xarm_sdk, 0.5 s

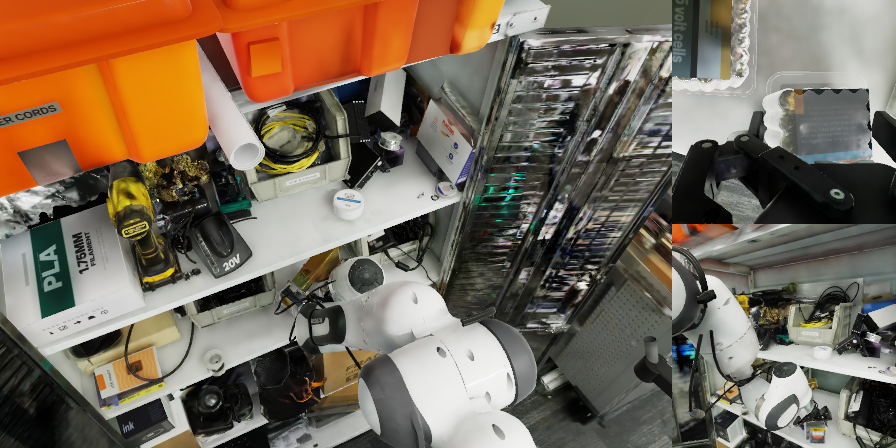R 740 -50 32, 49 -2 -87, 45 -85 27, 87. Camera 95 214 1150, 58 -24 -78, -37 -93 1
arm.set_servo_cartesian([740.2, -49.5, 31.8, 162.5, -23.9, 35.0])
arm.set_gripper_position(844)

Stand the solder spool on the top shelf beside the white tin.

arm.set_servo_cartesian([697.2, -35.3, 72.0, 164.8, -24.6, 35.6])
arm.set_gripper_position(850)
